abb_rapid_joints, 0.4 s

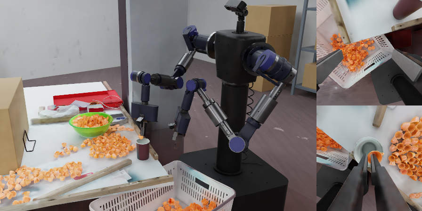R joints 152 -111 -86 -46 -10 99 -12, 539 37 147, 11 10 -99, 65 -76 -1, 5. L joints 57 86 -56 -111 -18 122 -42, 427 228 165, 23 -7 -97, -27 -96 1, 90. Camera 1027 1612 913, -32 -88 -34, -94 34 0
T_ROB_R: MoveAbsJ [151.6,-111.3,-85.7,-45.7,-10.4,98.8,-11.6], vmax, fine, tool0;
T_ROB_R: g_MoveTo 5.3;
T_ROB_L: MoveAbsJ [57.3,86.2,-55.9,-110.9,-17.8,121.9,-42.5], vmax, fine, tool0;
T_ROB_L: g_MoveTo 90.0;

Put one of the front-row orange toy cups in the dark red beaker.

T_ROB_R: MoveAbsJ [151.3,-111.1,-86.2,-44.8,-10.0,97.5,-11.5], vmax, fine, tool0;
T_ROB_R: g_MoveTo 2.5;
